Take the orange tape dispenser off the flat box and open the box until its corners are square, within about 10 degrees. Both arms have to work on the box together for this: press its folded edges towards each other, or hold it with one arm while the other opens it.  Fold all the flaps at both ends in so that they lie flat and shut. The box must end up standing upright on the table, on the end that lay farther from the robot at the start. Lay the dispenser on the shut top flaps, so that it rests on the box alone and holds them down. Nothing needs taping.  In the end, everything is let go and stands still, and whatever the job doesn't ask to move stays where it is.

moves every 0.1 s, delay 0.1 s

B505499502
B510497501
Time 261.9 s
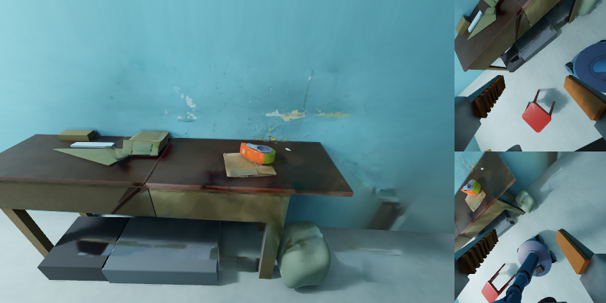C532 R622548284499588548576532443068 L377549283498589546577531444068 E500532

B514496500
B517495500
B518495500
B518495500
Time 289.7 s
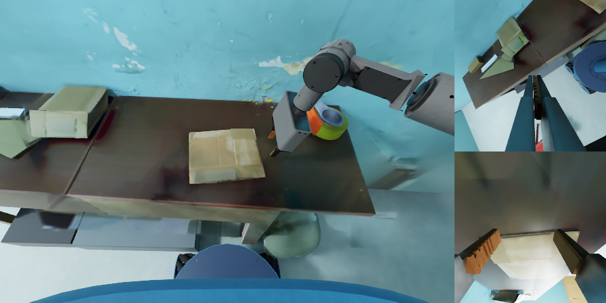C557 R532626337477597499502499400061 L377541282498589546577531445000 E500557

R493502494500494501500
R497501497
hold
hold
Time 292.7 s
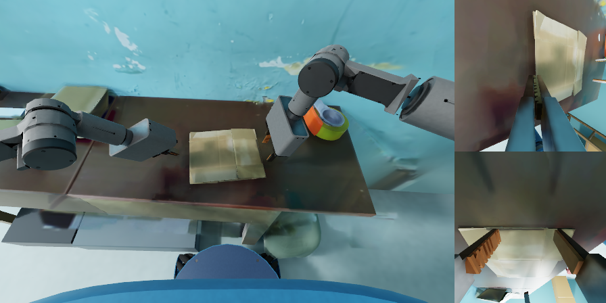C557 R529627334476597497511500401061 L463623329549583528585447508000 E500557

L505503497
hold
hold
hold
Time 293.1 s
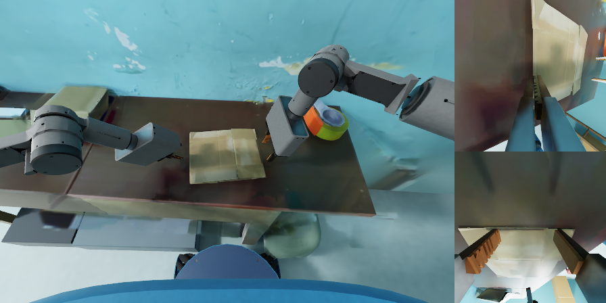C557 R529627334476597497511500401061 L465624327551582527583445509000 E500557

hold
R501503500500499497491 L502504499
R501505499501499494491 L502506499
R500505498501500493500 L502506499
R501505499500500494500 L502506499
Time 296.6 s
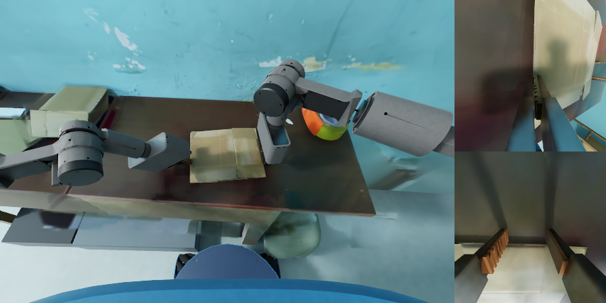C557 R529635333501600499512499401043 L470632327550582527584446510000 E500557

L505487500500499502500
L504488500
L508491502502500504500
L511493503503499507500
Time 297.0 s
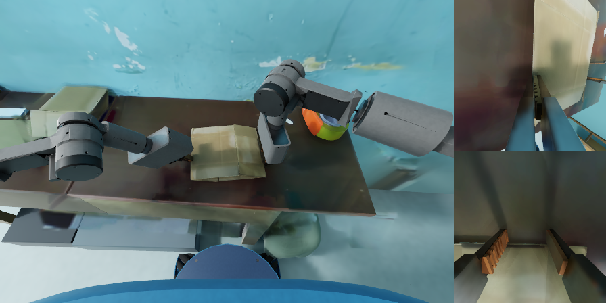C557 R529635333501600499512499401043 L471627327547584528585449510000 E500557

L509494501502499505500
L506495500501499508500
L506495501501499513500
L507494501502499514500
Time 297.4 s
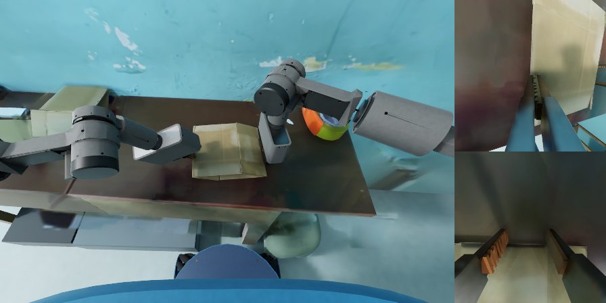C557 R530635333502600499511499401043 L473625328534589531591461511000 E500557

L507494501502499514500
L508494502502500514500
L511494502503500514500
R498500499 L512493502503499513500
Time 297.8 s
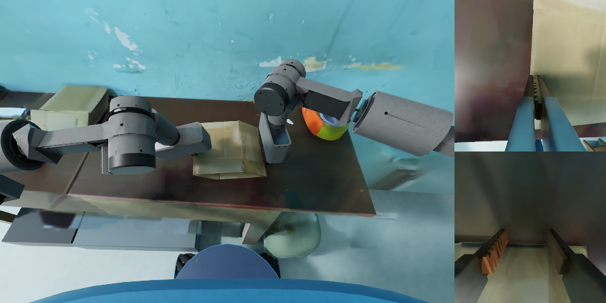C557 R530635333502600499510499400043 L475622329512593534598483512000 E500557

R498500499 L513493501503500512500
R498500499 L511496501503500508500
R497500499500499505500 L513498499502500503500
R497500499500499508500 L513499500
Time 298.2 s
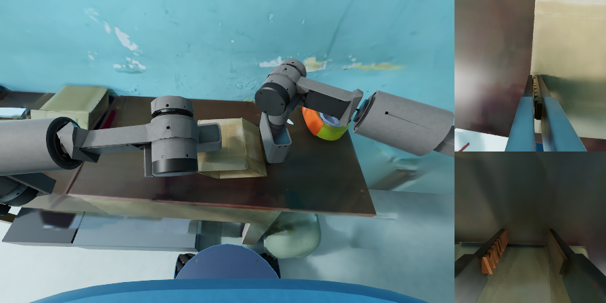C557 R530635333501600499509499400043 L477619330497592539599498513000 E500557

R498500499499499508500 L513500501501500499500
R497500499499499506500 L512502501
R497500499499498506500 L513503501
R497500499499498506500 L513504502501500499500
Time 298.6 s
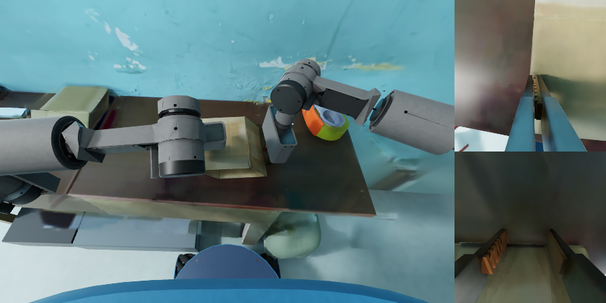C557 R529635333491600498510499401043 L481618330497592540599498512000 E500557

R502500500499500505500 L507501501
R502500500500500505500 L505499500
R501500500500501504500 L505499500
L503500500
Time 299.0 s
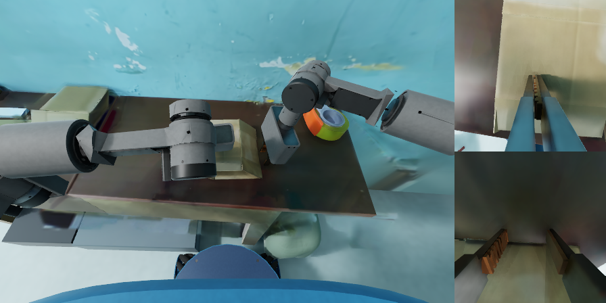C557 R528634332482598497512500401043 L485619330498591541599497512000 E500557

R501500500499500507500
R501499500498500512500
R503500501499500507500 L501501499499501495500
R502501501 L502501498498501490500
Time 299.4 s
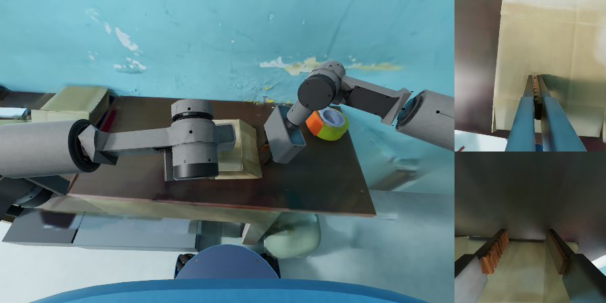C557 R528634333472596496511500401043 L486619330500592540599495511000 E500557

L500501498497501490500
L500501498497501491500
L501501498497500491500
L501501498497500491500
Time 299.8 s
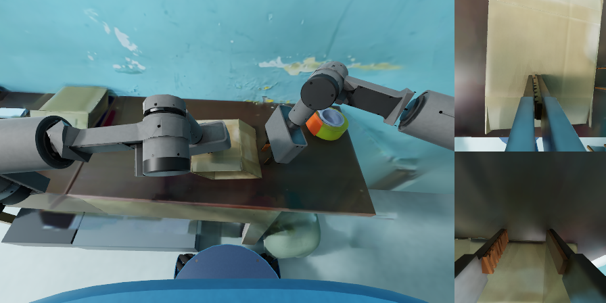C557 R528634333471596496512500401043 L486619329514592537598481510000 E500557

L500501499497501492500
L500502499497501491500
L501502498497501488500
L501501499497501490500
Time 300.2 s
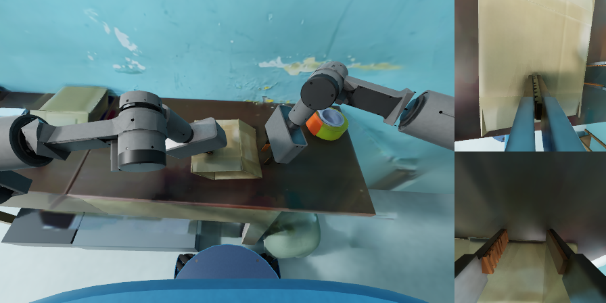C557 R528634333471596496512500401043 L487619329528590533594468510000 E500557

L501502500497501489500
L502502499496502485500
L500502500496502485500
L501502501497502486500
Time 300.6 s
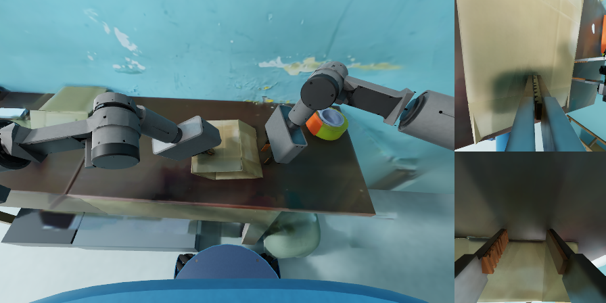C557 R528634333471596496512500401043 L488619328546585527586450509000 E500557

L500502501498501491500
L499501500499500497500
hold
hold
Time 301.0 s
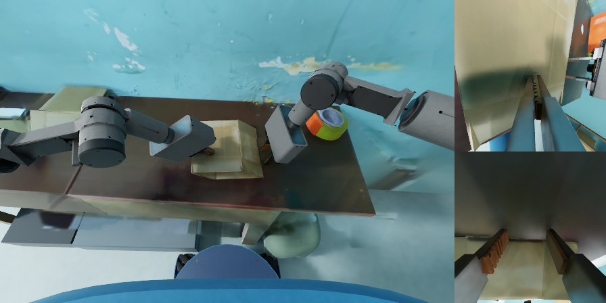C557 R528634333471596496512500401043 L488620328555580525581441509000 E500557

hold
R500500500500501498500 L495499502500501501500
R500501500500502495500 L489496504500503503500
R499501500500502495500 L487495504500503504500
R499500499500502495500 L488496504500502503500
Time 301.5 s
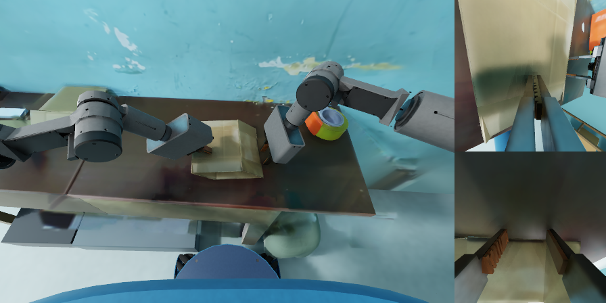C557 R528634333474597497510500401043 L485619329554581523582444506000 E500557

R499500499500501494500 L488496504500502503500
R499501499500501495500 L488496504500502504500
R499501499501502496500 L488499501500501504500
R500500500501502495500 L487501500501500504500
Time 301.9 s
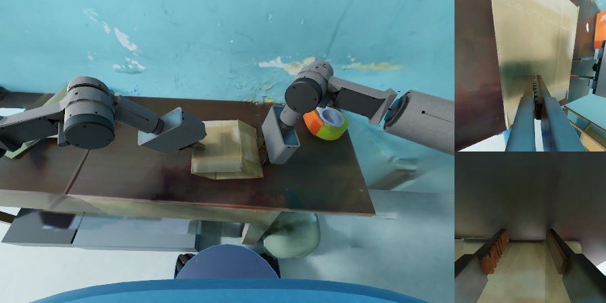C557 R527634333481598498508499400043 L480617330550584522585448504000 E500557

R500500500500501495500 L486501500501499504500
R500500500500501495500 L485500500501499504500
R500500500500502495500 L486500499502499504500
R500501500500502495500 L486501499502499504500
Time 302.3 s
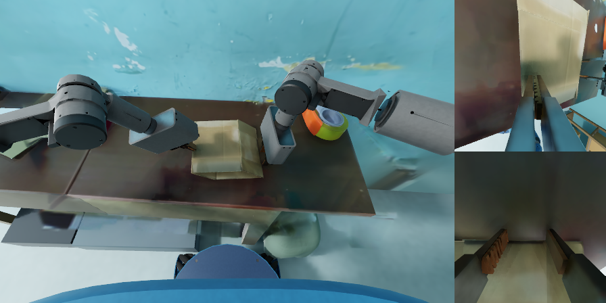C557 R527634332488599498506499400043 L474617330545586524588453504000 E500557

R499501500501501496500 L488501500501499504500
R498501499501501495500 L492507501501499505500
R497501499500501493500 L496512502502499507500
R497501499500500494500 L498510502502499506500
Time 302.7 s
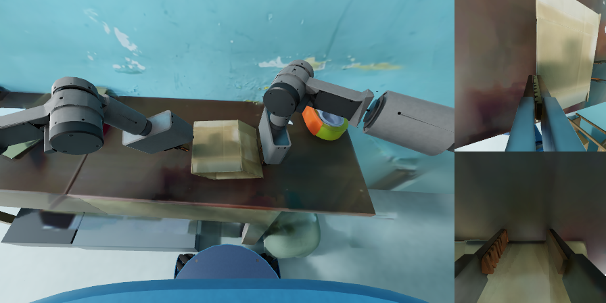C557 R527634333495600500504500400043 L470619331538589527592460504000 E500557

R499501500500500497500 L502510502501500504500
L504512502501500504500
L505513501501499505500
L505510501501499504500
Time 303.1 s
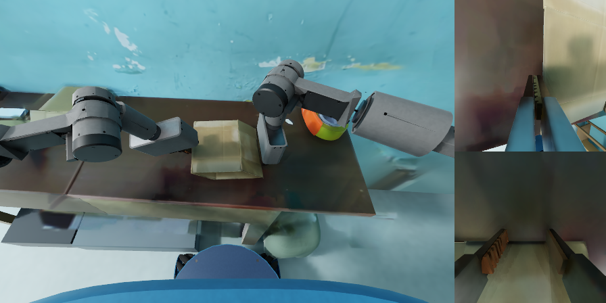C557 R527634333500600500505500400043 L470623331531591529594467504000 E500557

L508502501501500504500
L510496501501500506500
L509495500502500505500
L508495501503500507500
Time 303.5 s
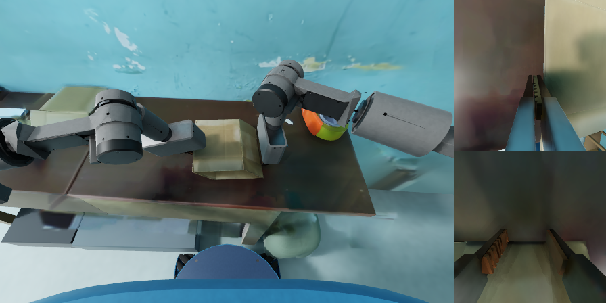C557 R528634333500600500505500400043 L473624332523592530597474504000 E500557

L508494501503499510500
L509494500502499509500
L508495501503500508500
L507495501503500509500
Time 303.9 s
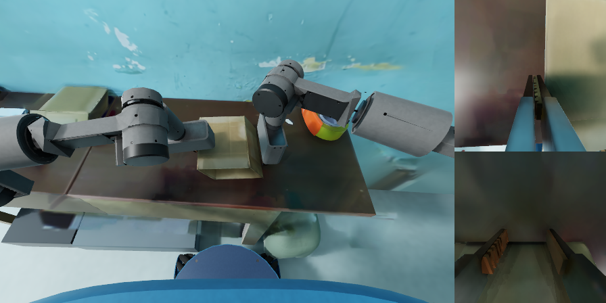C557 R528634333500600500504500400043 L476622332511593534599487505000 E500557

L506496501503500509500
L504497500502500505500
R500500499500500502500 L504498500
R500500500500500504500 L506499500
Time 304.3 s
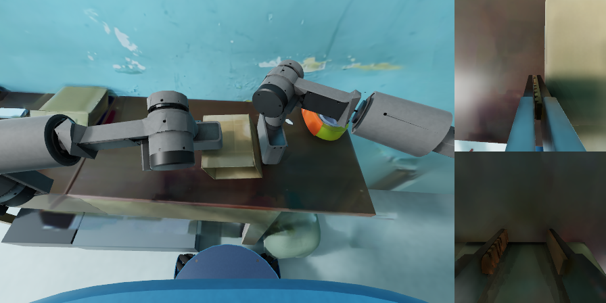C557 R527634333499600500504500400043 L479620333502593538600496505000 E500557

R500500501500500505500 L506500500501500500500
R500500500500500505500 L505500500
R501500500499500504500 L504499500
R501500500499500504500 L504499500
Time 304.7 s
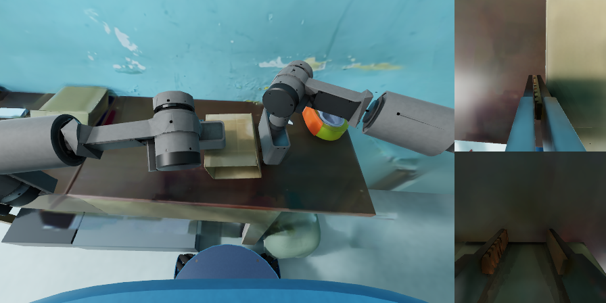C557 R527635332493600499504500400043 L481620333502592539600496504000 E500557

L503500500
R500500500500500502500 L502500500501500500500
L503500500
R501500500500500503500 L503500501
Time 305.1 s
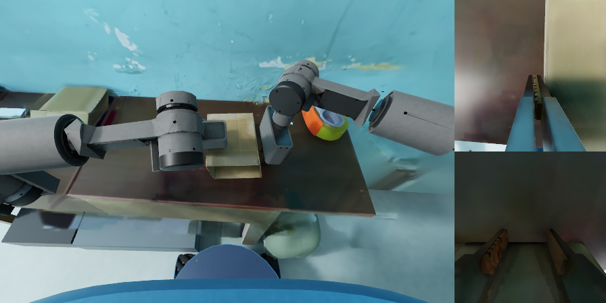C557 R527635333490599499504499400043 L482619333502592539600496505000 E500557

R500500499500500503500 L502500500
R501500499500500502500 L502500500
R500500500500500502500 L503500500
R500500500500500502500 L503499500501500500500
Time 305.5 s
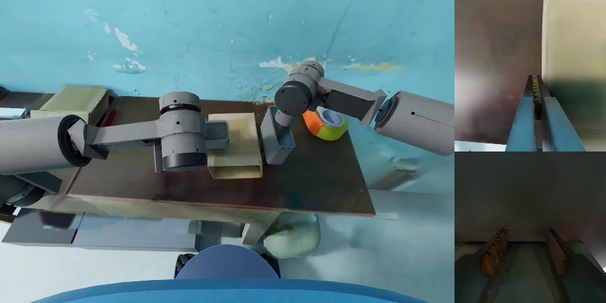C557 R527634332486599499505499400043 L483619333501592540600496505000 E500557

R500500499500500503500 L502499500
L502500500
R501500500500500502500 L502500501
R500500500500500503500 L502500501
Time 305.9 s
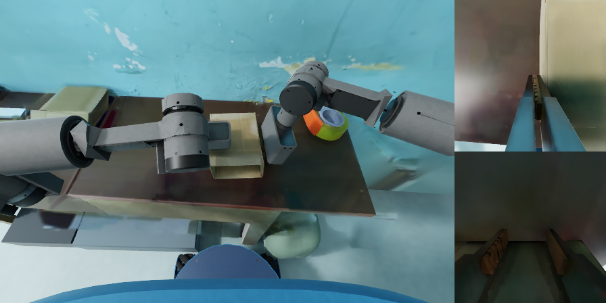C557 R527634333483599499504500400043 L484619333502592540600496505000 E500557

R500500500499500503500 L503500500
R500500500499500507500
R500499500500500512500
R502499500500501509500
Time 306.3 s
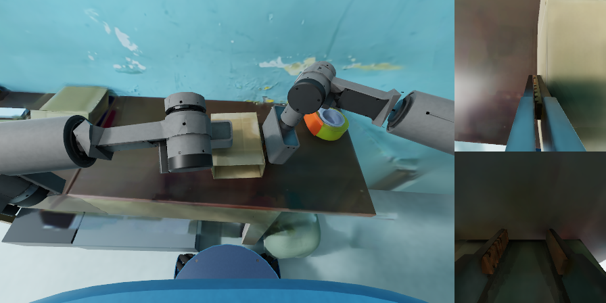C557 R527634333476597498505500400043 L485619333501591540600496505000 E500557

R502500500
hold
hold
hold
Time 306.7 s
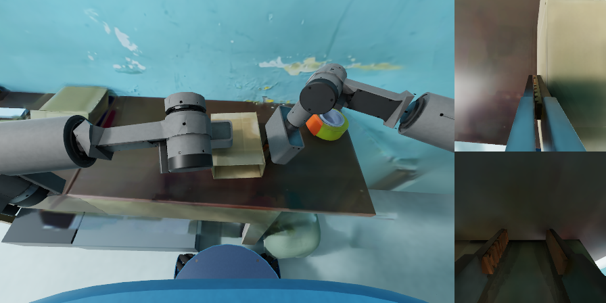C557 R527634333471596499504500400043 L485619333501591540600496505000 E500557

R496500500 L502501500
R493500500 L505501500
R495500499 L503500500
R498501499
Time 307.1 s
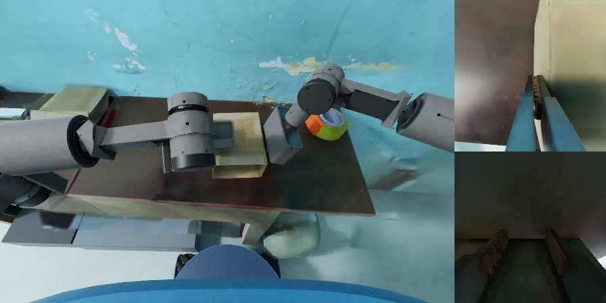C557 R526634333471596499504500400043 L486619334501591541600496505000 E500557

R504497500 L497501499
R509493500 L493501498500501499500
R511492500 L492501498500501498500
R512491501 L491501499499501498500
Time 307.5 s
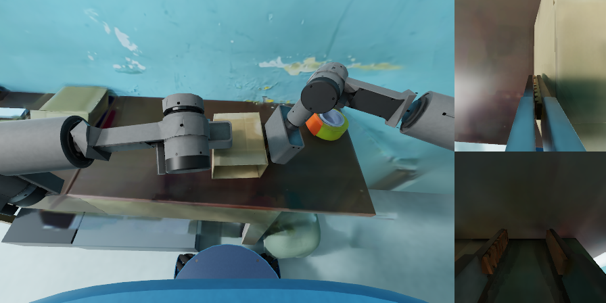C557 R527632332470595498504500400043 L485619333503591541600495504000 E500557

R511493501 L492501499
R510493500500501502500 L496501497499502496500
R510491499500502504500 L500502494497504493500
R511491499500502505500 L500503494497505492500
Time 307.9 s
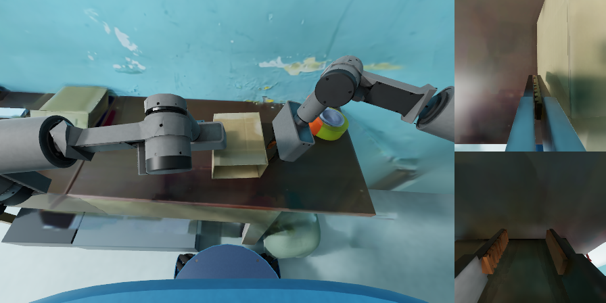C557 R532629332469595498503499400043 L482619332509592539600490501000 E500557

R510493499500501505500 L500502495498504493500
R510493499501503507500 L500502495497504492500
R509491497501504510500 L501502493496505490500
R511491497500504511500 L500502492496505490500
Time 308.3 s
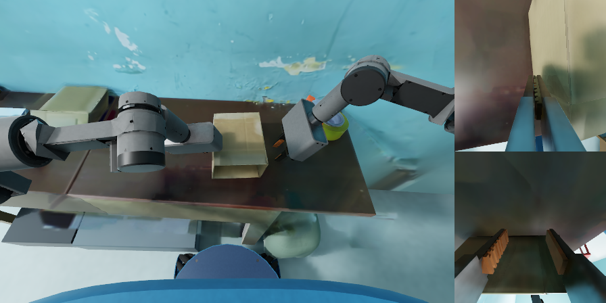C557 R536625331460592500500500400043 L483619329523591534597478494000 E500557

R511492498501505511500 L500503492496506491500
R511492497501505512500 L500503493496506491500
R511491498501504512500 L500502493496505490500
R511491497500505511500 L500502493496505490500
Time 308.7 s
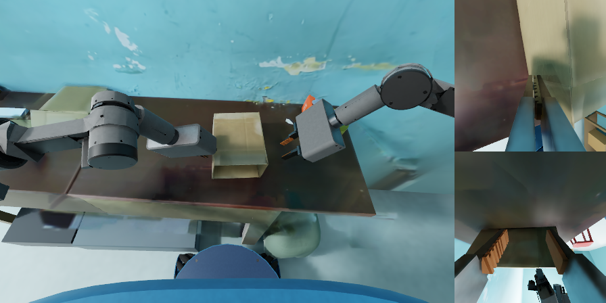C557 R540621331445583505494501400043 L484620326539588526592463487000 E500557

R511491497500505511500 L500503493496505490500
R510491497500504511500 L501503492496505490500
R511491497500505511500 L500503492496505490500
R511491496501505511500 L500502493496505490500
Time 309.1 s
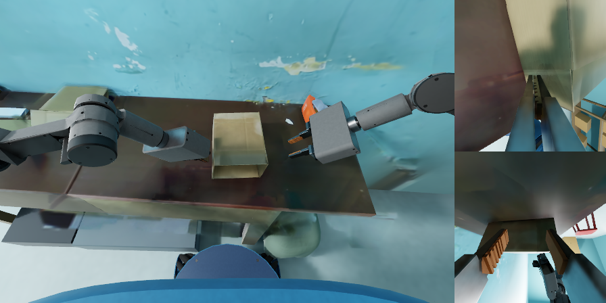C557 R544617329432573509488500401043 L484621322554582517584449481000 E500557

R511491497501505511500 L500502493496505490500
R507496499500503506500 L501503490495506488500
R502500500 L501503489494508486500
R501501498501501504500 L506502492496503492500
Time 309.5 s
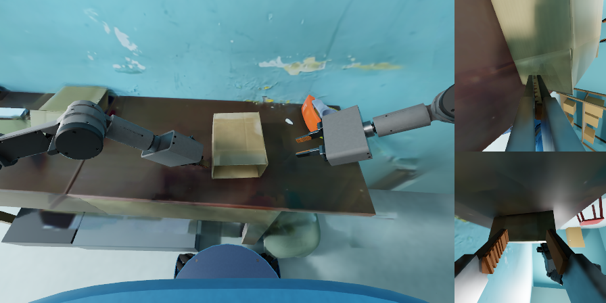C557 R547614328425565513483500402043 L485622318569572506571434476000 E500557

R503501497502503508500 L511501495
R504501497502504509500 L513501496
R504502497501504508500 L513500497500499500500
R504502497501504508500 L512500496500498500500
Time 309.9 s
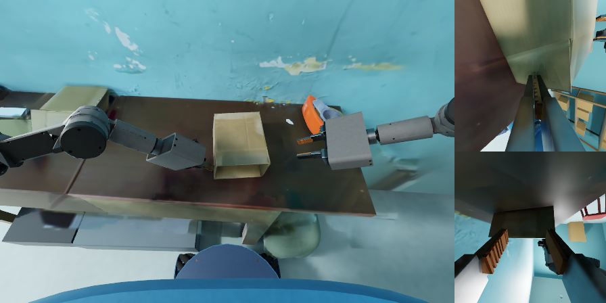C557 R548614327419556517480501402043 L489622316572569504568430478000 E500557

R504502497502503509500 L512501494500498500500
R504502496502503509500 L512501493500498500500
R504502497501504508500 L512500493500498500500
R505502497501504508500 L513500494501498500500
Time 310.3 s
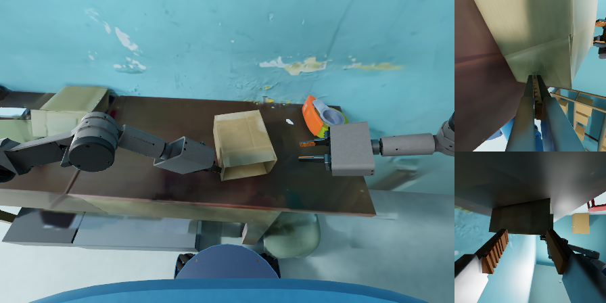C557 R549615326413544522476501403043 L494622314572569507569430481000 E500557

R504501497502504509500 L513501495501497500500
R504501497501504509500 L513501496
R504502496501504508500 L513500496500498500500
R504502497502504508500 L513500496500497500500
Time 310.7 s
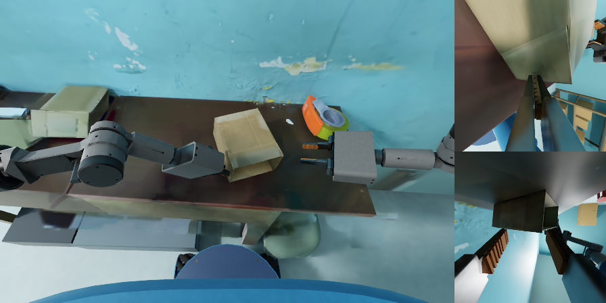C557 R551615325410532528470501404043 L500622312571569510570430483000 E500557

R505502497501504509500 L513501497
R505502497501504509500 L514501497500498500500
R504502497501503508500 L514500497
R502502498500502505500 L514500498500498500500
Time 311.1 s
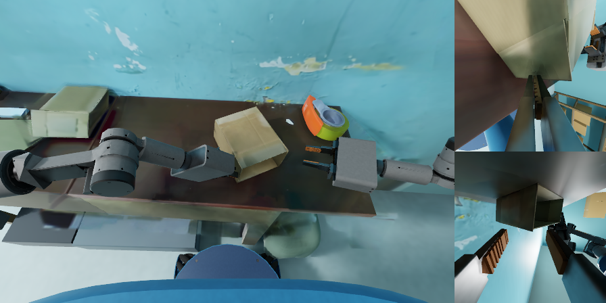C557 R553616324408520534465501406043 L506622311571569512570430486000 E500557

L513500500500497500500
L513500500500498500500
L514501499500498500500
L514501500500497500500
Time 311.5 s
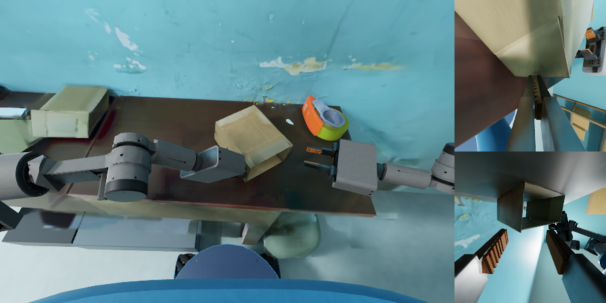C557 R553616324408517536464499407043 L512622311571569515570430488000 E500557

L514500501500497500500
L514500502
L513501502500498501500
L513500503500497500500
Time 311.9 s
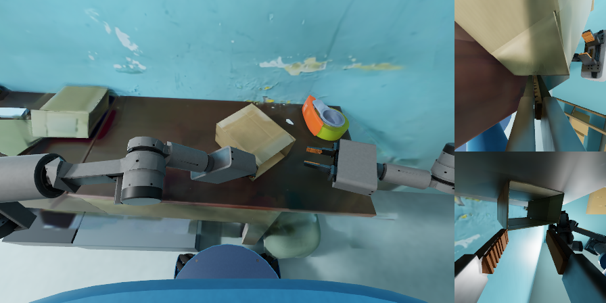C557 R553616324408517536464499407043 L517622312570569518571430491000 E500557

L513500503500498500500
L513501503500498500500
L513500504500497500500
L513500505
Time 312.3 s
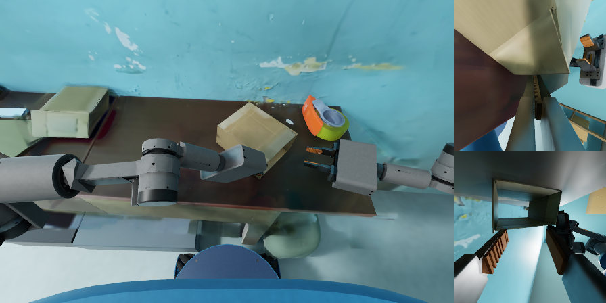C557 R553616324408517536464499407043 L523622313569569521571430494000 E500557

L512500505500498500500
L512500506500497500500
L512501506500497500500
L507501503
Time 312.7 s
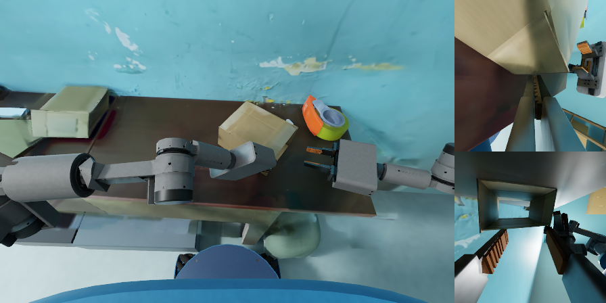C557 R553616324408517536464499407043 L528622316568569524571430497000 E500557

L506500503
L507500505500499500500
L508500505500498500500
L507500505
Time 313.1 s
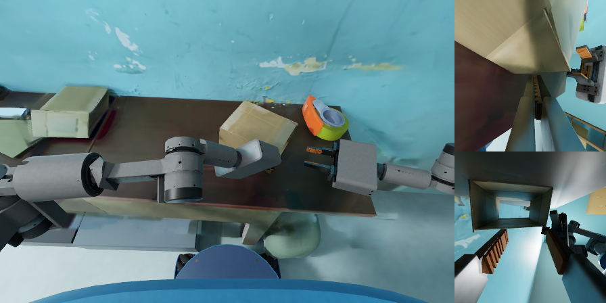C557 R553616324408517536464499407043 L531622318568569525572430499000 E500557

L506500504500498500500
L506501504
L505500503
L504500503
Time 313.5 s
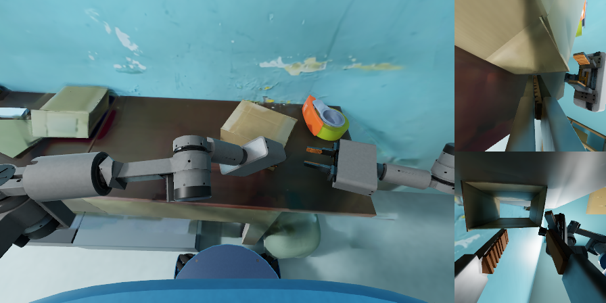C557 R553616324408517536464499407043 L534622320567569527572430501000 E500557

L503500503500499500500
L503501503
L503501503
L503500503500499500500
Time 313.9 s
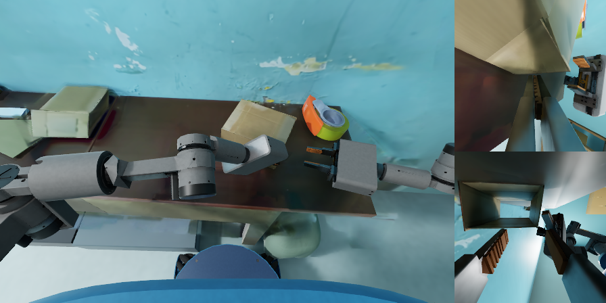C557 R553616324408517536464499407043 L535622321567569527572430501000 E500557

L503500502
L503500501
L502500502
L502501502500499500500
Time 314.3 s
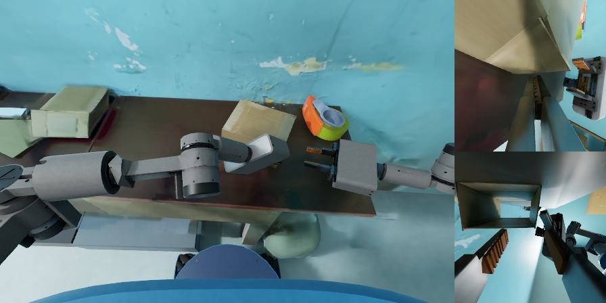C557 R553616324408517536464499407043 L536622322567569528572430502000 E500557

L502501501
L502500501
L501500502
L501500502
